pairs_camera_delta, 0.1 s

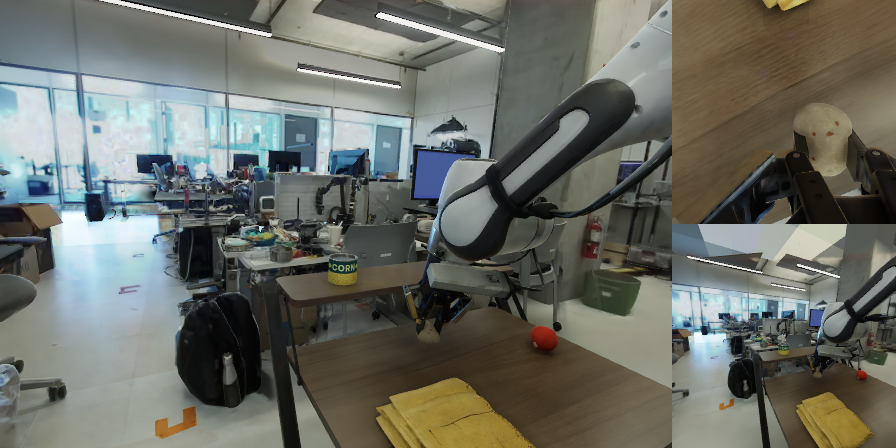R 187 213 662, -15 93 34, -99 -14 -5, 31. Camera 385, 4 -98 -18

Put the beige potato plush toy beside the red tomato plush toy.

position x=+54 y=-20 z=-11 rotation rx=-1.0 ry=+0.2 rz=-0.3 grip=-31
